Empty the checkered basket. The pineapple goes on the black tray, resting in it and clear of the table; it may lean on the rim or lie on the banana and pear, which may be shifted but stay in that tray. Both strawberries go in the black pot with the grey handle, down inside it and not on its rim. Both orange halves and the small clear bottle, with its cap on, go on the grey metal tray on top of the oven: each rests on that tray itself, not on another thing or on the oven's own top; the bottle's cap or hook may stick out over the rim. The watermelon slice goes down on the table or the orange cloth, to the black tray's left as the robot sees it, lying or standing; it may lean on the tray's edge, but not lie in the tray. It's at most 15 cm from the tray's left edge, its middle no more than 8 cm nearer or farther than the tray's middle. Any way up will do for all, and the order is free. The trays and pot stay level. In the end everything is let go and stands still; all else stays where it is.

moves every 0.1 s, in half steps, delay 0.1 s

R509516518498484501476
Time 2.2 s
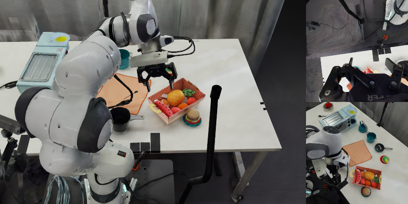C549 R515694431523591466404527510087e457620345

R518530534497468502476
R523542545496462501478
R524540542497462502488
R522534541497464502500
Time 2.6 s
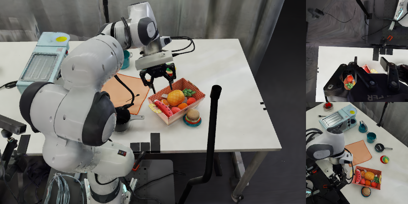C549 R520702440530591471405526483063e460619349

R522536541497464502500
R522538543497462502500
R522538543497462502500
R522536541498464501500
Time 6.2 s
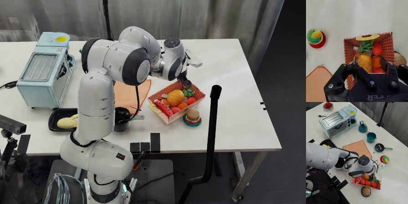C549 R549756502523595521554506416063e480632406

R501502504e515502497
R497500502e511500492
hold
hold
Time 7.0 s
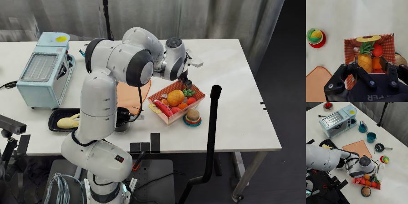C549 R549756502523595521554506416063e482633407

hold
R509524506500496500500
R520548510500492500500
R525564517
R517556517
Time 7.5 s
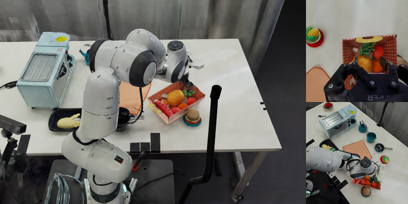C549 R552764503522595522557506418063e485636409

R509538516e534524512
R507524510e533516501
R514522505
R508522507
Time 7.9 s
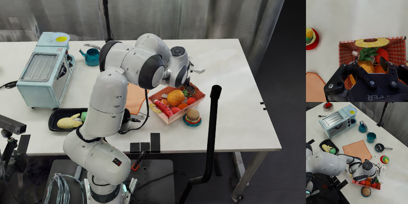C549 R554771505522595522557506418063e490641413

R499522513
R506518508
R508516504
R504516505e517512500
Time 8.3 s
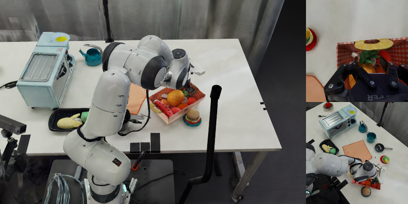C549 R555774506522595522557506418063e492643414

R504516505e520512500
R506512505
R505506504
R499504506
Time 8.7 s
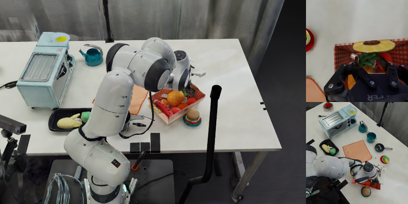C549 R555776506522595522557506418063e494644414

R500502503
hold
hold
R500502500500500500460
R500502500500500500460
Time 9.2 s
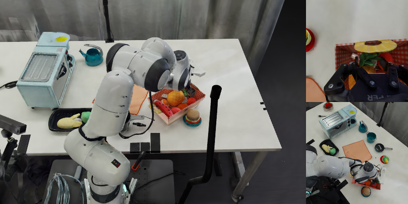C549 R555776506522595522557506418056e494645414

R500500500500500500460
R501500502500500500460
R500500500500500500460
R500500500500500500460
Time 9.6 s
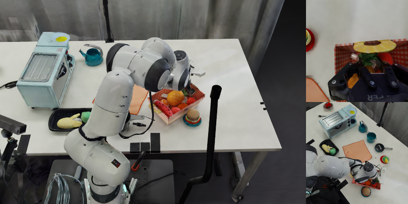C549 R555776506522595522557506418042e494644414

R487464489500500500460
R476430478
R457398465e461426430
R449398461e456430423
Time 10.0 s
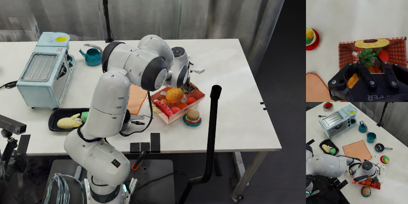C549 R551764504522595522557506418042e489637408

R437416465500506500490
R424428471500512500490
R408434476500512500490
R411434474500512500490
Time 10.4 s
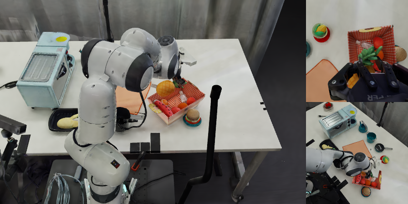C549 R535747499523595522551507415042e478626395

R413438472500512500490
R409442475497512500490
R420454479497510500490
R436464480499508498490
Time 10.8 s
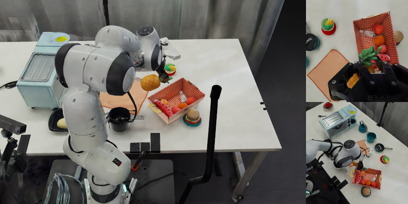C549 R517735495525595519544506411042e466620384

R443474480500508500490
R462482486
R456486488500508500490
R447494485500512500490
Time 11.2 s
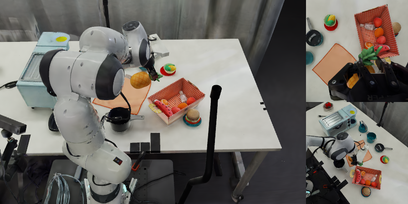C549 R508731492526595518539507408042e460618377

R429492481499510498490
R433496480499510498490
R439508481500510500490
R435518483500510500490
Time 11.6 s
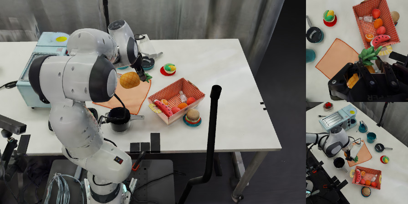C549 R493731489527595516532507405042e456618373

R458508486500506497490
R461508487500506497490
R452518486500508500490
R431524481500506500490
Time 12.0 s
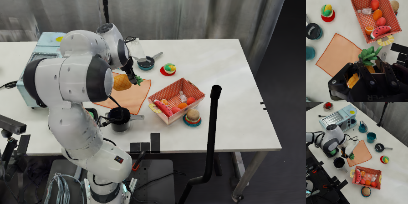C549 R482734487528595515527507404042e454618372

R458514486
R466512488499504498490
R453520487499508498490
R431528484499508498490
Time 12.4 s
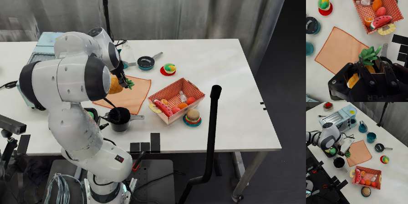C549 R469738484528595513522507403042e452618372

R457518489
R467516489500504500490
R454522489500508500490
R431530484500508500490
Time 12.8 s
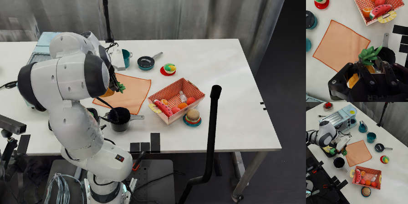C549 R460742482528595512519507402042e451618373

R457516489
R466514491499506498490
R454522489499508498490
R432530485499508498490
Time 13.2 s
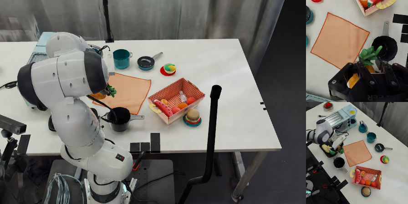C549 R447747479529595510513506401042e451619376

R461518491
R467514492500506497490
R453520490500508500490
R431528484499508498490
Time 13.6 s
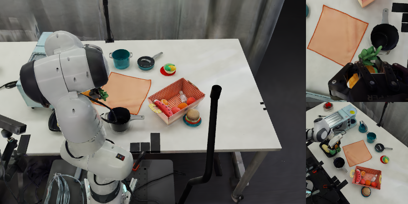C549 R438751477530595509509507401042e451619380

R461516491
R465516493500506497490
R453522490500508500490
R432530485500508500490
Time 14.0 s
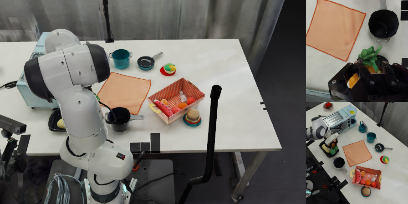C549 R428755475530595507504507400041e451621386

R460516492
R465514493500504497490
R453520490499508498490
R432528485499508498490
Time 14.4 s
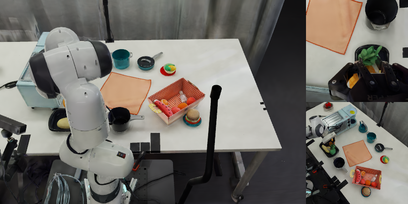C549 R417760473530595506499507400041e451623392

R461518494e490512527
R474520495502504499490e489512523
R470524493502506499490
R464530492500506500490
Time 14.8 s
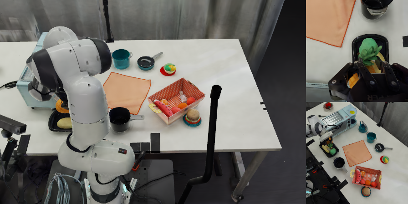C549 R407765470531595505494507400041e450626400

R479520498
R491516502
R497518500
R496524498
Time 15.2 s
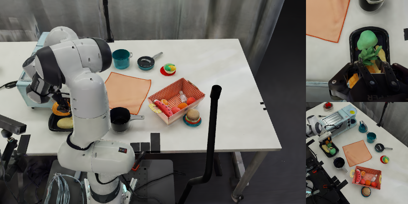C549 R404769470531595504493506400041e450629405

R497520502
R497514502
R497512500
R499514498
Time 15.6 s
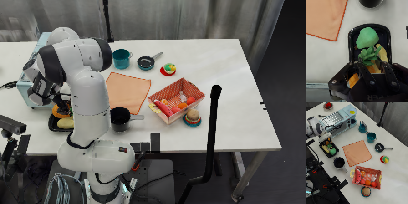C549 R403772470531595504493506400041e449630408

R498514501
R498510501
R500506500
hold
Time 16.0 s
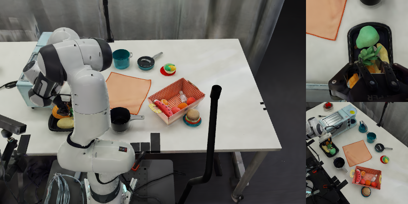C549 R403774470531595504493507400041e449631409

hold
hold
R502502499500500500521
R502500499500502500521
R500500500500502500521
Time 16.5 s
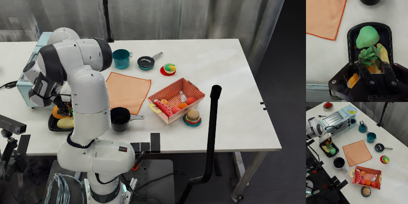C549 R403774470531595504493507400047e449631409

R500498500500500500515
R493468500500500500506
R489438498
R508428497498504501500
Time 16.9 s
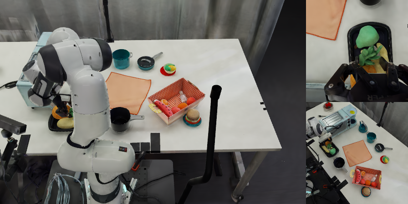C549 R402767470531595504493507401062e450629405

R529444496496506505500
R557476500494508509500
R567488503496508511500
R566490501496508511500
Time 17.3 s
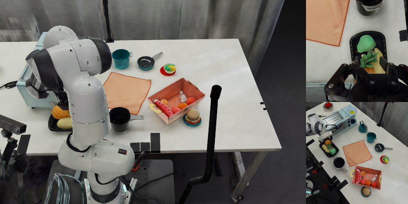C549 R411761471526596500487504401062e451624396

R564488503497508512500
R565488504496508511500
R568492502497508510500
R546494501498506507500
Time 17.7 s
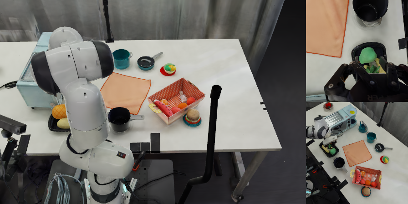C549 R425760472519598496481500402062e453622390

R546494501498506507500
R556492501497508510500
R575490504496510511500
R551494502498506507500
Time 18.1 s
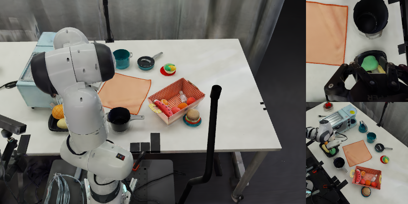C549 R439758473512599493475496403062e455621387

R540494500498504507500
R553494501497506510500
R577492503496510511500
R551496502498506507500
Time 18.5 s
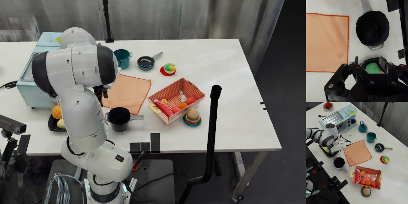C549 R450758474506599491470493405062e456620386

R540496503498504507500
R550496503497508510500
R576494506496510511500
R549496506496506508500
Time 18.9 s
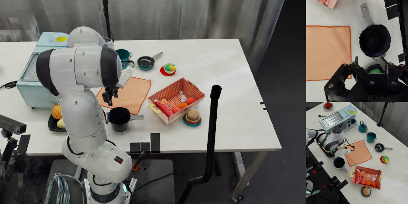C549 R463757475500599489466489407062e460620386

R538498504496506508500
R550498503497508510500
R576498506497508512500
R549500506497504510500
